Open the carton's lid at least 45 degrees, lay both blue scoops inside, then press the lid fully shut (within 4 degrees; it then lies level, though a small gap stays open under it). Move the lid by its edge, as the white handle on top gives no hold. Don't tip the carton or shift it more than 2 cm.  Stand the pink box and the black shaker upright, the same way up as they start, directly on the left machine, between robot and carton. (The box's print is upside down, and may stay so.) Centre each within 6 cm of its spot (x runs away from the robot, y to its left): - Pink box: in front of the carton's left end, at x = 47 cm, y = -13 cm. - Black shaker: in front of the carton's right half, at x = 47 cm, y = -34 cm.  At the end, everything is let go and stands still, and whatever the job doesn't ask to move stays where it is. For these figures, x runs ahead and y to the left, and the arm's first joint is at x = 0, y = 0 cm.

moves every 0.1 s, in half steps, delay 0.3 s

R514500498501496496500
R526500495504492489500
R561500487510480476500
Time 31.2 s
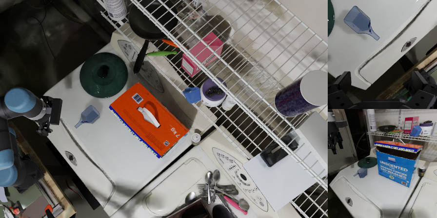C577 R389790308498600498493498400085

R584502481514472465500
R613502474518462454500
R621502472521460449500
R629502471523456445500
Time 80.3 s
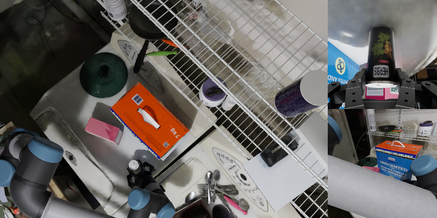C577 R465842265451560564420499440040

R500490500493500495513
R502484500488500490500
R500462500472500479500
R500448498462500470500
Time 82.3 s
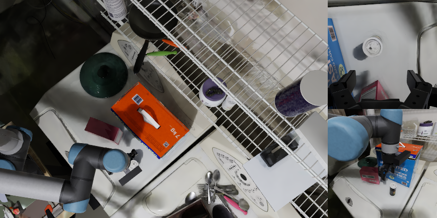C577 R458818266497600503420500440072

hold
hold
hold
hold
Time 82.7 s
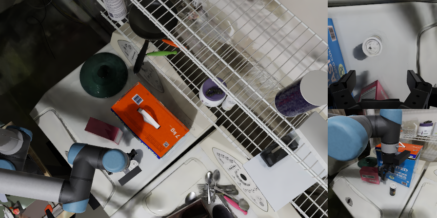C577 R458818266497600503420500440072

hold
hold
hold
hold
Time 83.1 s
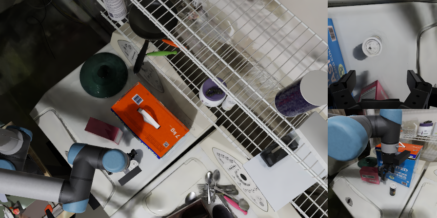C577 R458818266497600503420500440072

hold
hold
hold
hold
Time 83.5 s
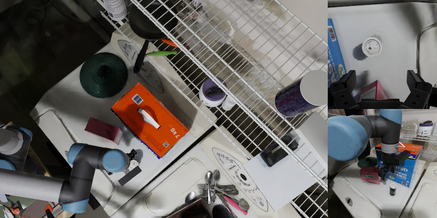C577 R458818266497600503420500440072

done
